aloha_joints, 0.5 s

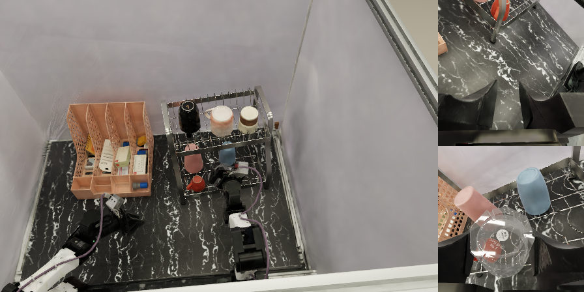R joints 4 83 31 46 0 26, 423 -258 175, 99 7 -10, 2 -90 -43, 73. L joints -30 57 28 9 22 -17, 236 74 177, 56 -77 -30, -67 -63 38, 33. Camera -320 -183 1419, 57 -5 -82, -8 -100 0
[-0.530, 0.988, 0.492, 0.159, 0.383, -0.296, 0.37, 0.068, 1.452, 0.547, 0.798, -0.001, 0.458, 0.83]

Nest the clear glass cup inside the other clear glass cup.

[-0.682, 1.185, 0.366, 0.879, 0.283, -0.520, 0.38, 0.219, 1.232, 0.580, 0.377, 0.013, 0.933, 0.37]
